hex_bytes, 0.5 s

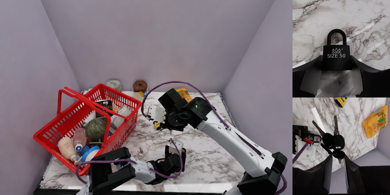R 139 563 380, -13 87 47, 18 -45 88, 25. L 187 799 316, 58 43 70, 82 -28 -51, 57. Camera 826, 1 72 70, 100 -1 0

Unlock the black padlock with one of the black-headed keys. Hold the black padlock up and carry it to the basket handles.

8827C150562295A627E2A7E78777687827D55F39D9
